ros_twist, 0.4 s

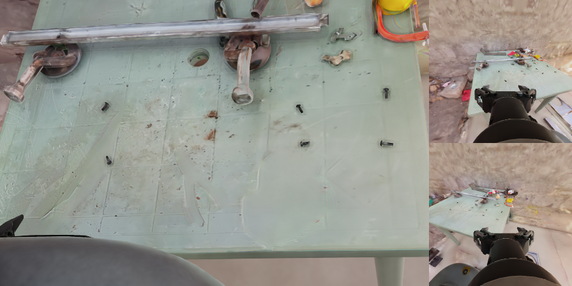R 294 -323 170, 76 24 -60, 29 -96 -2, 103. L 304 331 183, 80 -20 -57, -24 -97 1, 103. Camera -18 -192 852, 51 24 -83, 7 -97 -24

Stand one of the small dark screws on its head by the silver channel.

right_twist: {linear: {x: 0.063, y: 0.020, z: -0.042}, angular: {x: -0.06, y: 0.09, z: 0.49}}
right_gripper: {position: 0.053}
left_twist: {linear: {x: 0.000, y: 0.000, z: 0.000}, angular: {x: 0.00, y: 0.00, z: 0.00}}
left_gripper: {position: 0.103}
